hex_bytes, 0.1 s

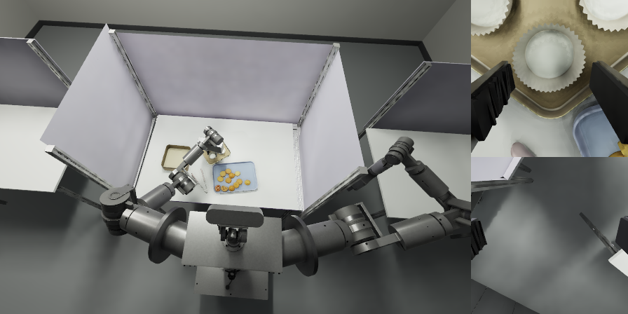R 635 1057 392, 0 100 1, 81 -1 58, 96. L -153 1376 731, 0 100 0, 97 0 -26, 55. Camera 1428, 1 89 46, 100 -1 0

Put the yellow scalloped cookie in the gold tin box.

8008008008008008000007508C27BF8027FD9217A2
